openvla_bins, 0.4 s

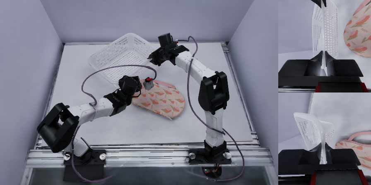R 65 -190 1022, -29 -17 94, 52 80 30, 14. L -65 -75 942, 16 -61 77, 32 77 55, 11. Camera 954, 0 -49 -87

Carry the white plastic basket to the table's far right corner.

129 128 128 129 127 128 0 128 128 128 128 128 129 0
